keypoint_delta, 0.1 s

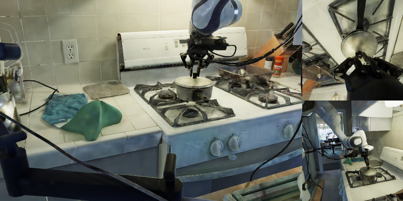R 180 275 990, -2 97 24, -100 0 -6, 26. Camera 395, 0 37 93, 100 0 0

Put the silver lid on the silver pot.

R503503498527499506474500503
